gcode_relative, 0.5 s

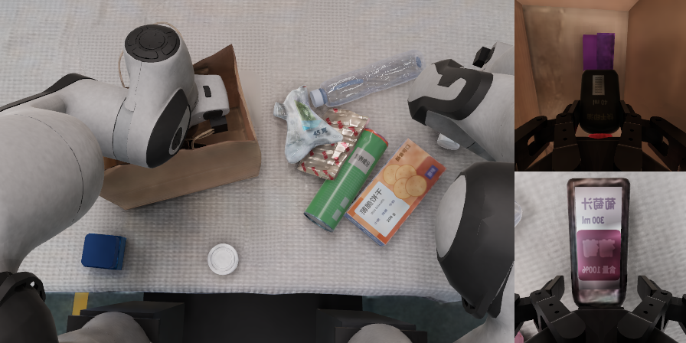R 465 -398 45, 4 -2 -100, -35 -94 0, 85. L 369 129 90, -18 0 -98, -94 -29 18, 42. Camera 144 -15 1010, 21 1 -98, 4 -100 0

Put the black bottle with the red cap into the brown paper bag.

T1 G91 G1 X0.1 Y0.5 Z0.1 A0.0 B0.0 C0.0 S85.0
T2 G91 G1 X0.0 Y0.6 Z-0.3 A-0.1 B-0.1 C0.1 S54.9
